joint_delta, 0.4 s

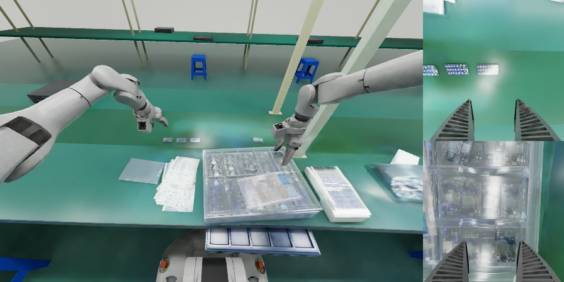R joints 63 -44 -148 -86 36 -15 50, 533 -336 86, 1 -1 -100, 100 10 1, 84. L joints -4 49 48 -80 79 -60 -43, 701 306 140, 53 0 -85, 0 100 0, 71. Base. Camera 52 25 651, 72 -1 -69, 0 -100 2

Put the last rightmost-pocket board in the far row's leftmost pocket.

R491510507521502506508484 L500500500500500500500501 B500500500
